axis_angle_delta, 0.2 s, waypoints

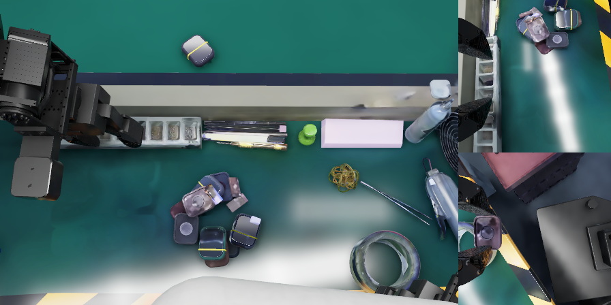R 219 -192 86, 0 3 -100, 21 98 3, 45. L 312 298 128, 6 -16 -99, -25 95 -17, 56. Camera 141 47 864, 28 10 -95, 34 -94 0

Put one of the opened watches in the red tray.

right position: -1.3 -5.9 -2.3; rotation: -0.34 -0.08 -0.94 5.8; gripper: 3.4
left position: 0.0 0.0 0.0; rotation: -0.55 -0.69 0.46 0.5; gripper: 5.7
